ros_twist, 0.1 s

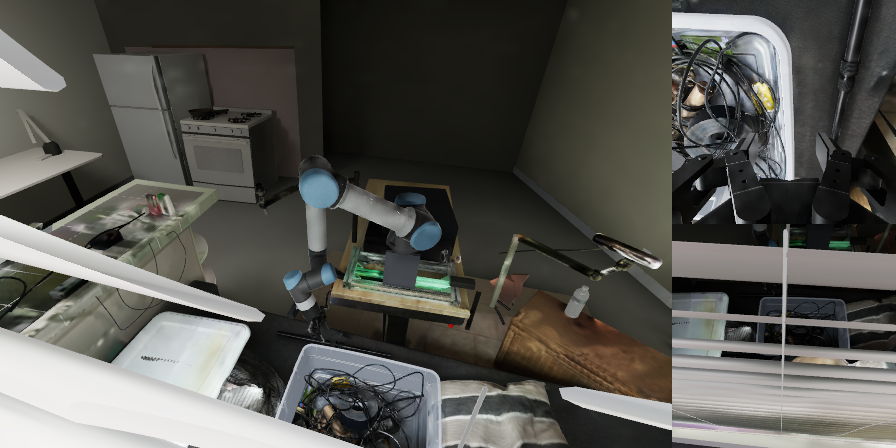R 307 -281 -94, 6 42 -91, -100 4 -4, 53. Camera 1152 -27 990, -82 -20 -53, -23 97 0

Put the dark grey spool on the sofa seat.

twist: {linear: {x: 0.195, y: 0.171, z: -0.037}, angular: {x: -0.49, y: -0.26, z: -0.05}}
gripper: {position: 0.060}
